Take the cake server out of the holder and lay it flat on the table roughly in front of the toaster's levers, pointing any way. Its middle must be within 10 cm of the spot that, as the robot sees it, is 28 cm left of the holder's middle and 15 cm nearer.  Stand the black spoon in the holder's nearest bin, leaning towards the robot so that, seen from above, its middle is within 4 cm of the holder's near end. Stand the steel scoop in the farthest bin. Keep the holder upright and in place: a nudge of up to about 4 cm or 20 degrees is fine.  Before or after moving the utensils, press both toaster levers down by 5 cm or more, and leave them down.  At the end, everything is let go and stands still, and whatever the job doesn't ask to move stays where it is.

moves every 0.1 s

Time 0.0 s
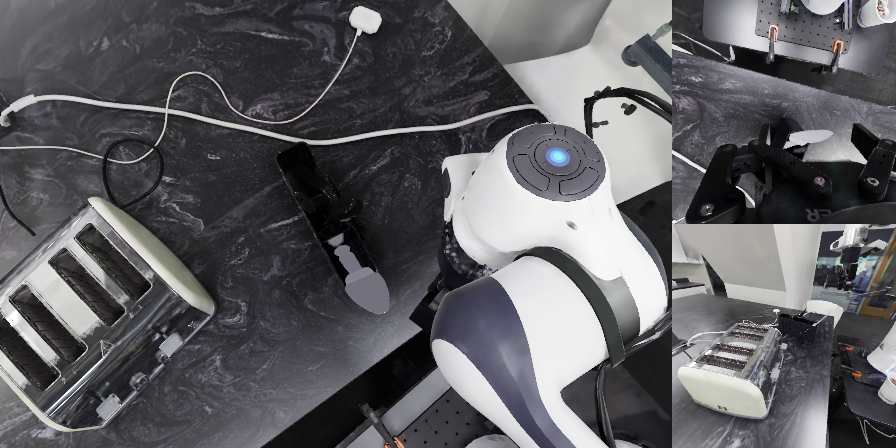C577 R534687277496599486437487424088e594612183

R492506503496504495500
R484512505492507491500
R476517508489510487500
R470518511487512485500
R468518513485513483500
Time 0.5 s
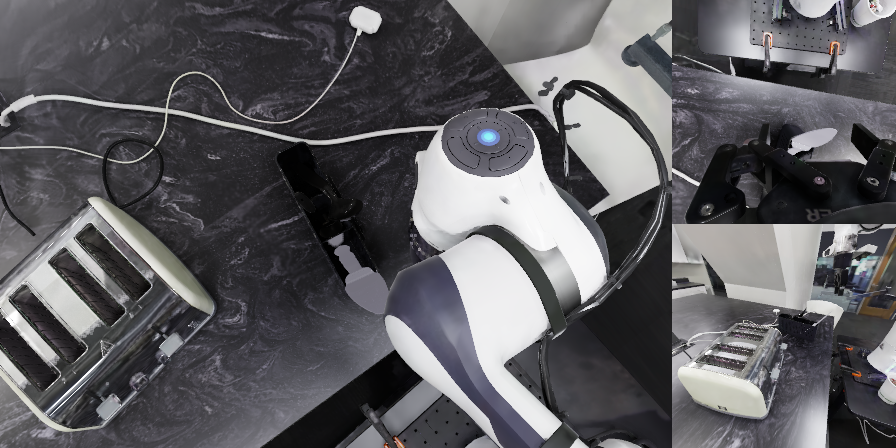C577 R529693278505598478429488431088e587607191

R468517513484513483500
R468515514484514483495
R468514514484514483495
R469513513485513484495
R472510511486512485500
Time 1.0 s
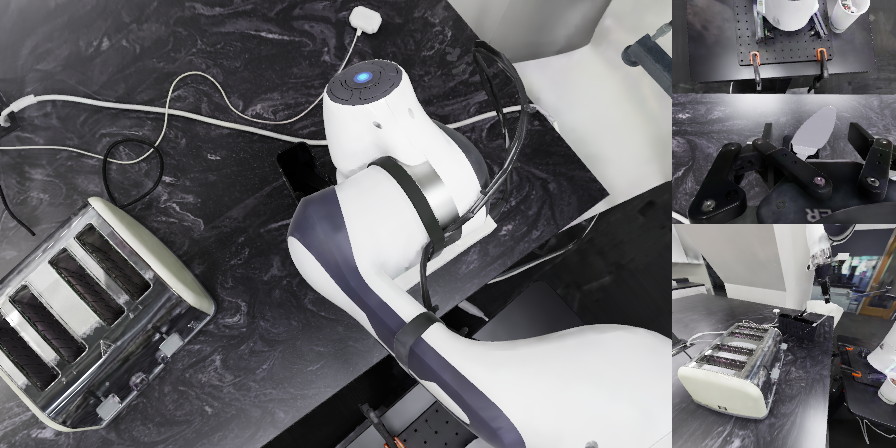C577 R519701281518590461417493444082e569603211

R476508510488510487500
R482502507491507491500
R485500505492506493500
R486497503493506494500
R487497502494506494500
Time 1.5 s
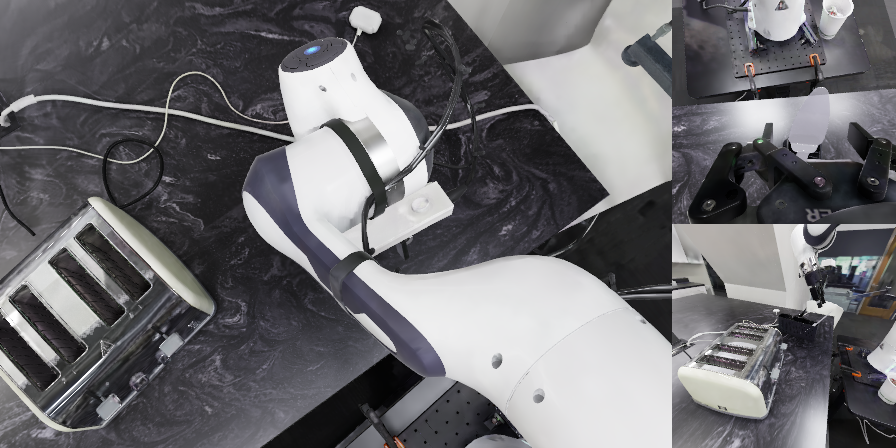C577 R514705284524585452413496451082e558605222

R487497502494506494500
R487498502494506494500
R487499502494505494500
R488499502495505495500
R490497501496504496500
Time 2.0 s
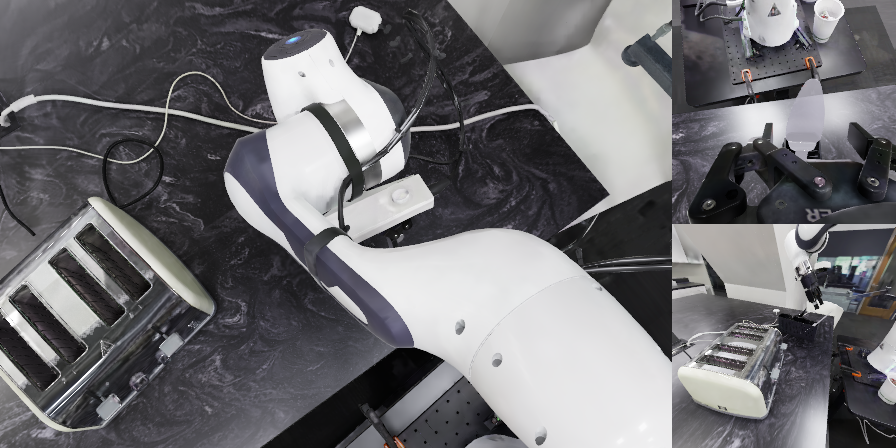C577 R511707285526581447411499455082e553607228

R492495500497503497500
R494494499497503498500
R495493498498502499500
R496493498498502499500
R496493498498502499500
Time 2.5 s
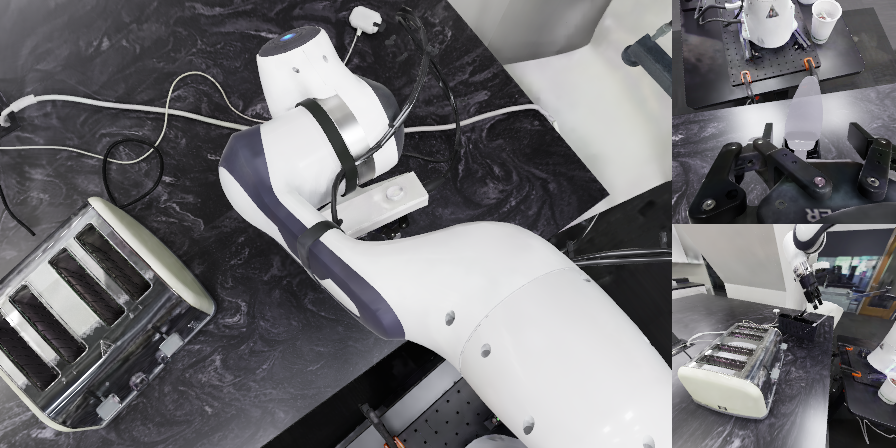C577 R510707285527580446410500456082e552608229

R496494498
R497497499
hold
hold
hold
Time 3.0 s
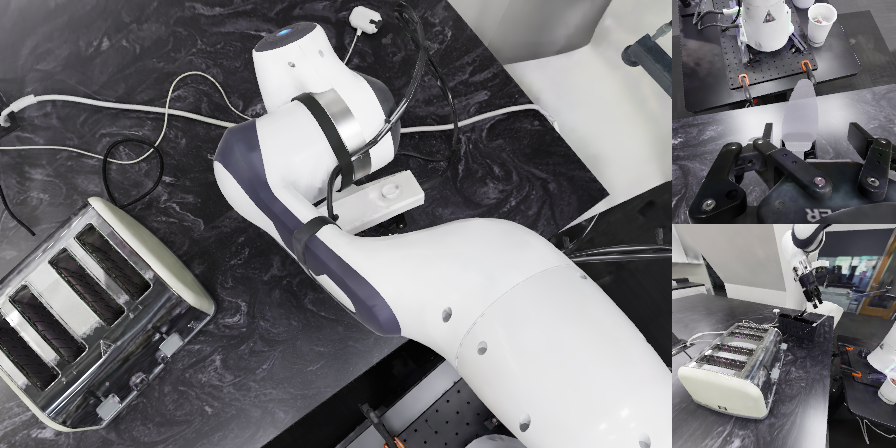C577 R509705285527579445410500457082e551608230

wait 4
R503513496
R505526491
R506532490
R506536490
R505534491
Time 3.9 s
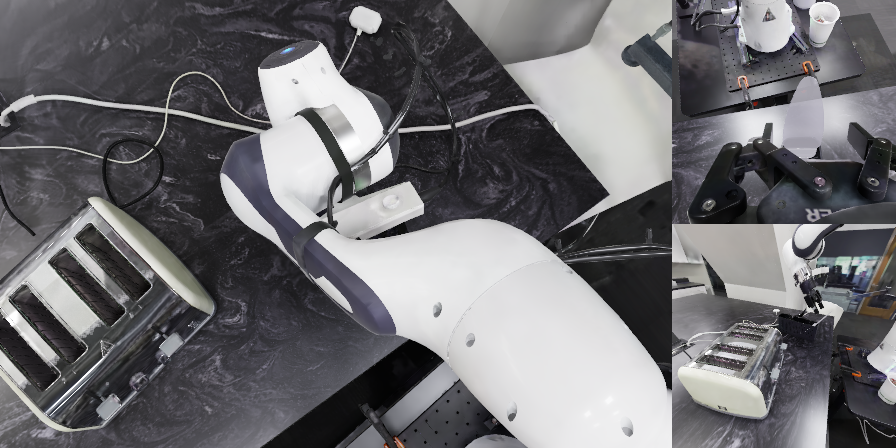C577 R511711283528577443410501457082e551609231

R504530492
R503526493502500502500
R503522494502500502500
R502519495502499502500
R502515497502499502500
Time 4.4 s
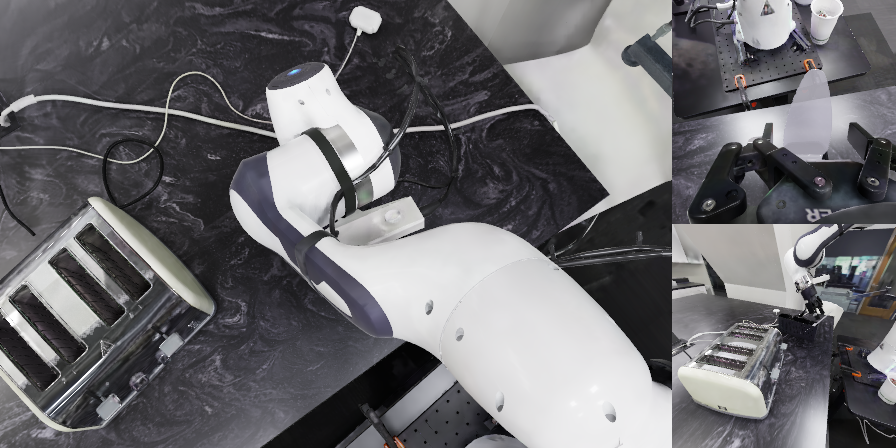C577 R512719280528577442409501458082e550609231

R501515497503499503500
R501515497503499503500
R502516497502499503500
R502515496502499502500
R501512498502499502500
